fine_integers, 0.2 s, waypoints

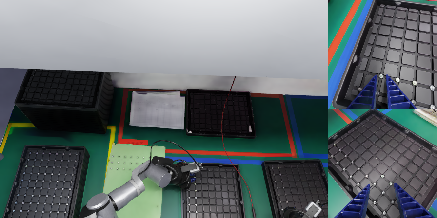R 263 -567 107, 53 -47 -71, -67 -74 0, 47. L 425 -133 29, 17 -69 -70, -97 -25 0, 18. Camera 66 33 1302, 50 -1 -87, 3 -100 2
26291,-56663,10689,24993,-9563,10342,4699,42523,-13304,2941,19979,-15533,8302,1844

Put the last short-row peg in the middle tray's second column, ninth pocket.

26262,-56674,10669,24996,-9563,10343,4698,42466,-12726,4818,19982,-15570,8384,4608
